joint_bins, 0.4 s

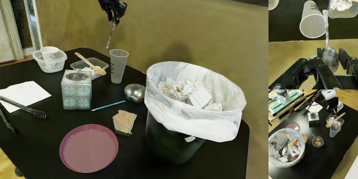R joints -5 10 9 -120 12 154 -12, 675 51 339, 42 15 -90, -11 99 11, 36. Camera 125 -480 493, 70 46 -55, 62 -77 15

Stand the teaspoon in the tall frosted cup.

128 141 127 142 123 134 113 0
